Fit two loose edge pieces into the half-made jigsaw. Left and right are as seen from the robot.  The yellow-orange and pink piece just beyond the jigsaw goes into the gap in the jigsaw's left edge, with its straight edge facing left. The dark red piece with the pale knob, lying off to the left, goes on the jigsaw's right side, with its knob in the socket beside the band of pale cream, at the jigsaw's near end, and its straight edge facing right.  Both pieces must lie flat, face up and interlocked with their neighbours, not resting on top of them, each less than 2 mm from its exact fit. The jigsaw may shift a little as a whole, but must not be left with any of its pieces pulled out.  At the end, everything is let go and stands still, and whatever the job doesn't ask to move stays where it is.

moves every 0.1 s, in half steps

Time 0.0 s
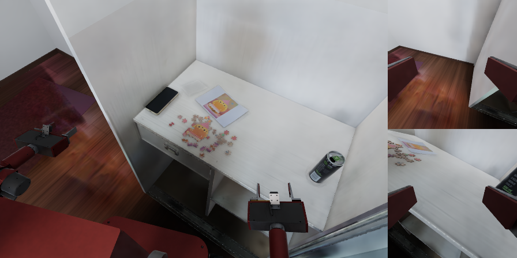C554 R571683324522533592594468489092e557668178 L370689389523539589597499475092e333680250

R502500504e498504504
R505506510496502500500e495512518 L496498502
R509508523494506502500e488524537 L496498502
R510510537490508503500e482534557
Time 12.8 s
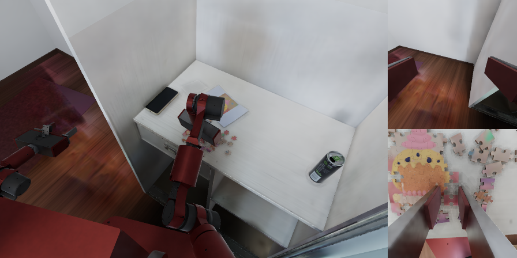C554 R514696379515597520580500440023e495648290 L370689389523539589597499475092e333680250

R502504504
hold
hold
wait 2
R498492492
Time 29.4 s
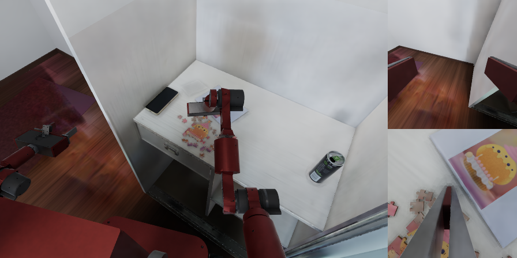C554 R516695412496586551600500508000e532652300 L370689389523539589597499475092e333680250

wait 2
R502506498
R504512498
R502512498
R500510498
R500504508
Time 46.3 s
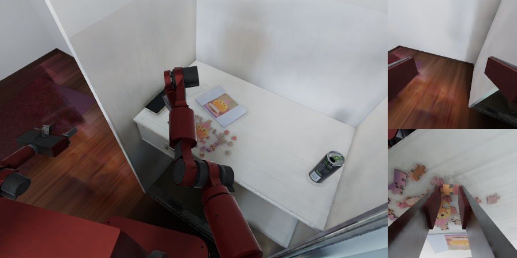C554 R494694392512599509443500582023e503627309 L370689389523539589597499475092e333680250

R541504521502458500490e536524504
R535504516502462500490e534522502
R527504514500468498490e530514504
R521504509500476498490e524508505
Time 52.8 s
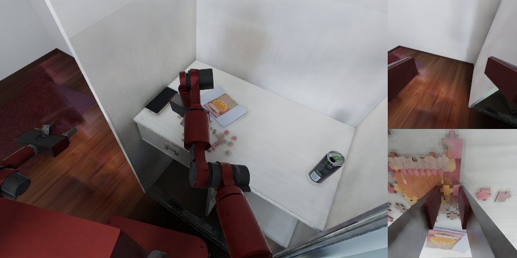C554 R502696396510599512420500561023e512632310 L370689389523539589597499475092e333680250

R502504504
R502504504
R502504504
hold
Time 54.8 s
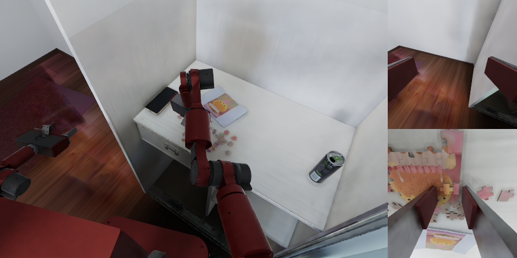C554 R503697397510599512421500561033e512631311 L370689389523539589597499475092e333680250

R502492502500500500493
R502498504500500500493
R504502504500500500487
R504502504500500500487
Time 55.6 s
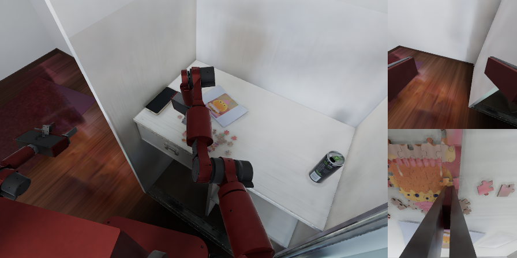C554 R504696398510599512421500561000e513629312 L370689389523539589597499475092e333680250

R500502498
R500504498
R500504498
R500506498
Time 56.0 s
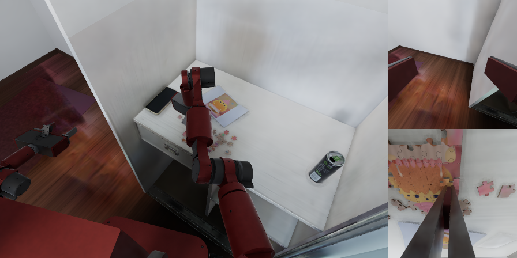C554 R504696398510599512421500561000e513630312 L370689389523539589597499475092e333680250

R500506498
R500504498
R500506498
R500506496e488502493
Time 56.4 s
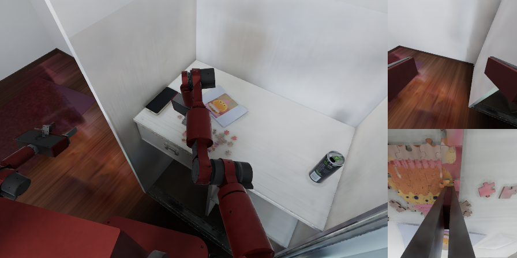C554 R504697398509599513421500561000e513630311 L370689389523539589597499475092e333680250

Re488502495
hold
hold
hold
R498504498
R498504498
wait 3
R500504498
hold
R498502498
R498502498
R498502498
R498504498
R498504498
R500502498
hold
R500504496
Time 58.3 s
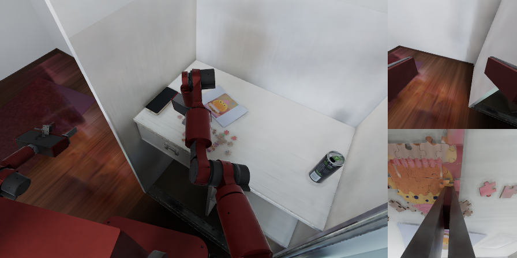C554 R504697398510599513421500561000e512630311 L370689389523539589597499475092e333680250

R498504496
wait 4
R498502498
R498502498
R498502498
R498502498
R498504498
R498504498
hold
R500502496
hold
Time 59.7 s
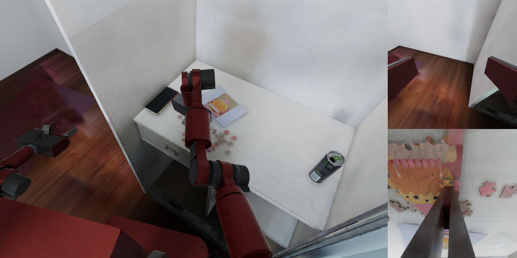C554 R504697398510599513421500561000e512630311 L370689389523539589597499475092e333680250

R498504498
R498504498
hold
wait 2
R498502496
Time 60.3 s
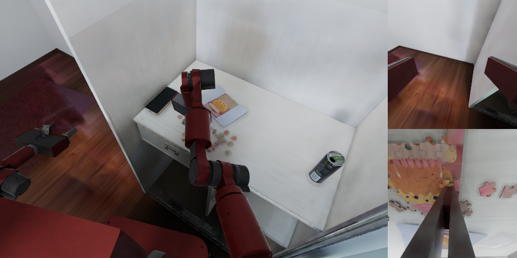C554 R504697398510599513421500561000e512630311 L370689389523539589597499475092e333680250

R496502496
R496502496
R498502498
R498504498
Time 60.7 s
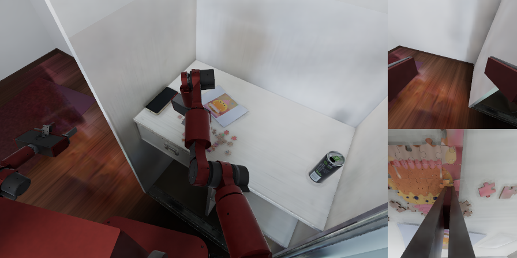C554 R504697398510599513421500561000e511631310 L370689389523539589597499475092e333680250

R498504498
hold
hold
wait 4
R500490500
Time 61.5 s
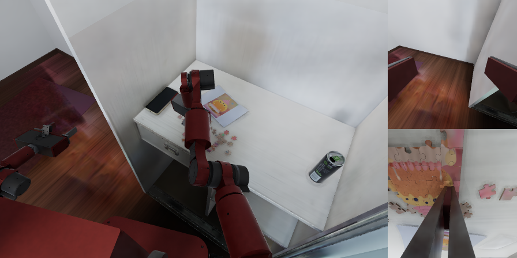C554 R504698397510599513421500561000e511631310 L370689389523539589597499475092e333680250

R502480500
R506478492500500500540
R509480485500500500540
R507484480500500500540
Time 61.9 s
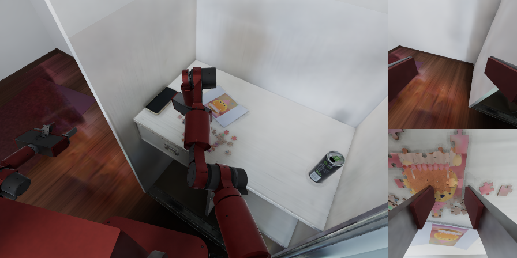C554 R505693395509599512421500561048e510632309 L370689389523539589597499475092e333680250

R507486484500498498540
R507484484500500500537
R509482485500500500516
R509480485
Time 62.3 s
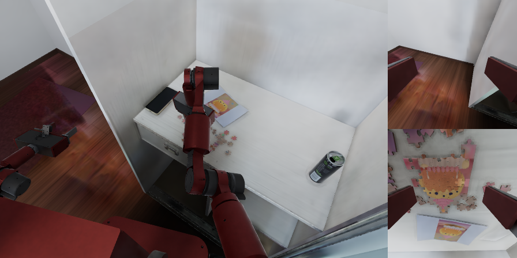C554 R507689392510599512420500561092e509635307 L370689389523539589597499475092e333680250

R507482484
R505492490
hold
hold
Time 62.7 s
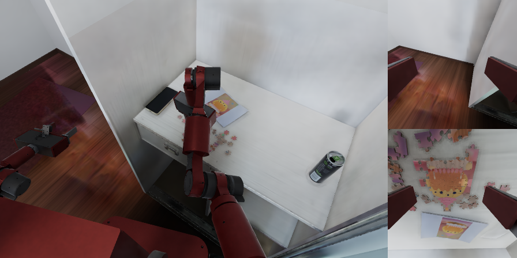C554 R507688390510599512420500561092e509637306 L370689389523539589597499475092e333680250

hold
R498506508500500500493
R497510514500502500493
R497510514500502500487
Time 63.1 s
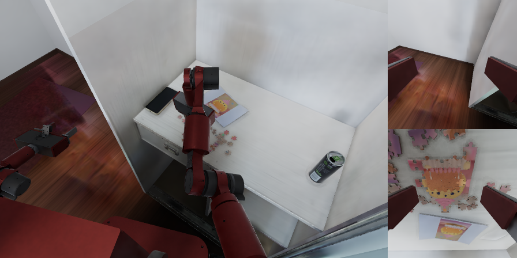C554 R507689392510599512421501561082e509636307 L370689389523539589597499475092e333680250

R497508510500500500487
R498508508502500500487
R496510508502500500487
R496510508500500502487
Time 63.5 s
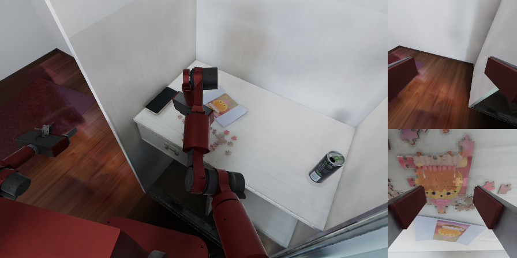C554 R506691393510599513421500561062e509635307 L370689389523539589597499475092e333680250

R496508508500500500487
R498506508500500500487
R498504504500500500487
R498504502500500500487
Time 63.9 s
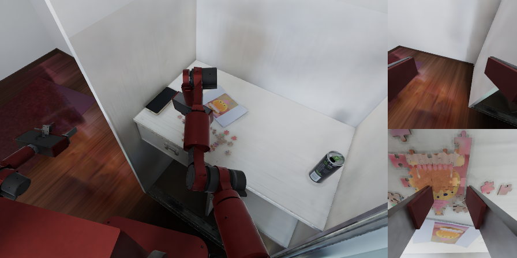C554 R505693395510599513421500561041e510633308 L370689389523539589597499475092e333680250

R498506504500500500487
R498506504500500500487
R498504504500500500487
R498504504500500500487
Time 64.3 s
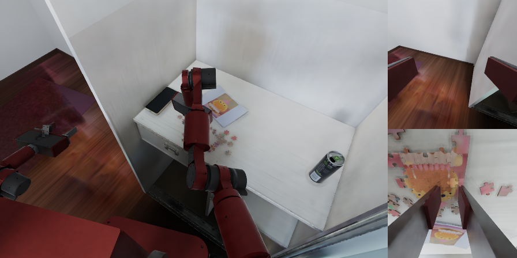C554 R505694395510599513421500561021e510633309 L370689389523539589597499475092e333680250

R498504504500500500487
R500504504500500500489
R500504504500500500492
R500504502500500500495
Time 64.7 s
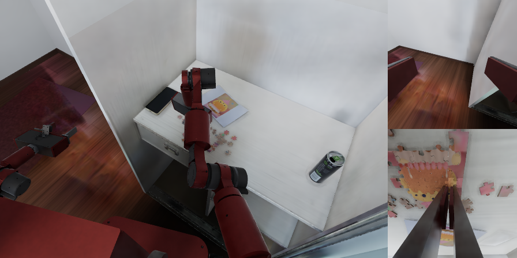C554 R504695396510599513420500561002e511632310 L370689389523539589597499475092e333680250

R500504502
R498504502
R498506502
R500506502
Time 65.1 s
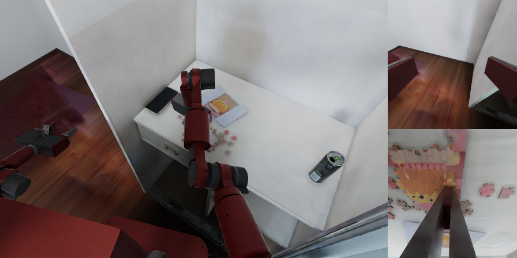C554 R504696396510599513420500561000e511631310 L370689389523539589597499475092e333680250

R500504502
R500504502
hold
hold
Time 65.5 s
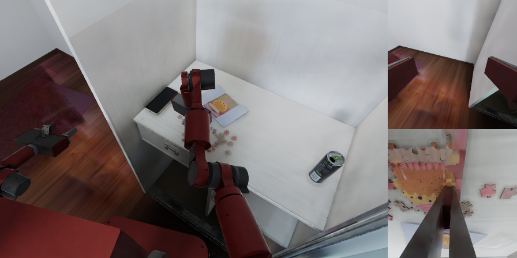C554 R504696397510599513420500561000e511631310 L370689389523539589597499475092e333680250

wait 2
R500502502
R498504502
R498504502
hold
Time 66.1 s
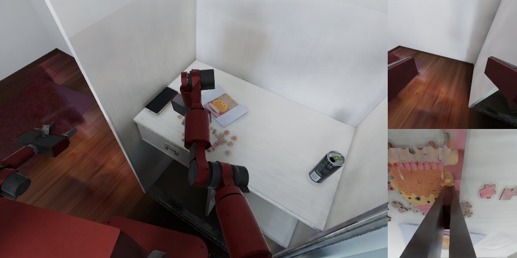C554 R504697397510599513420500561000e511631310 L370689389523539589597499475092e333680250

R500504502
R500506502
hold
hold
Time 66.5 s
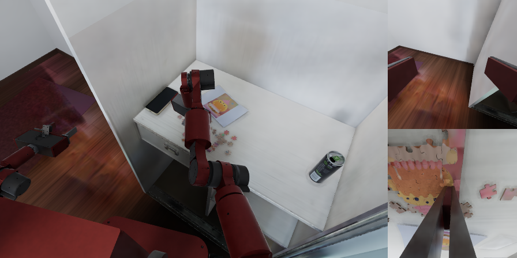C554 R504698397510599513420500561000e512631311 L370689389523539589597499475092e333680250

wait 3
R500490502
R500480504
R502478496500500500540
R505480484500500500540
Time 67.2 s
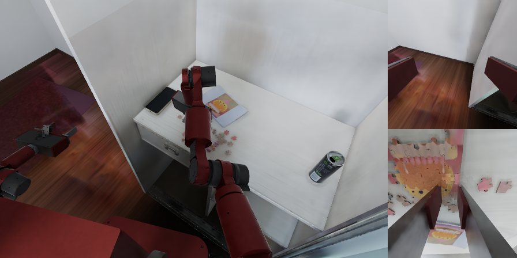C554 R505694397510599513421500561031e511630310 L370689389523539589597499475092e333680250

R507482480500500500540
R507484482500500500540
R507484482500500500535
R507482480498498500516
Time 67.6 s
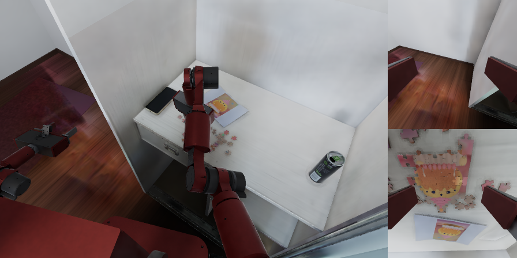C554 R506690393510599513421500561090e510634308 L370689389523539589597499475092e333680250

R509482481
R509482485
R505492490
hold
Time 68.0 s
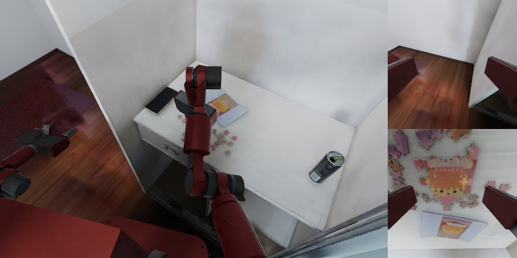C554 R508687391510599512420500560092e509636306 L370689389523539589597499475092e333680250

hold
hold
hold
hold
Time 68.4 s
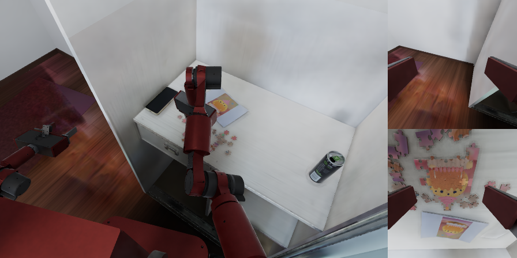C554 R508687390510599512420500560092e509636306 L370689389523539589597499475092e333680250

hold
hold
hold
hold
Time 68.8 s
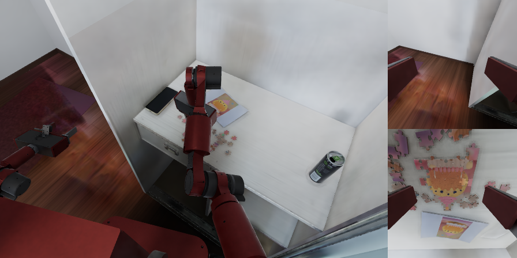C554 R508687390510599512420500560092e509636306 L370689389523539589597499475092e333680250

hold
hold
hold
hold
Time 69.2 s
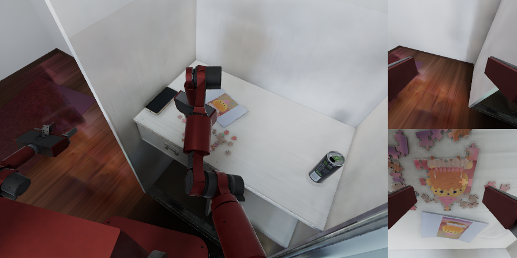C554 R508687390510599512420500560092e509636306 L370689389523539589597499475092e333680250

done
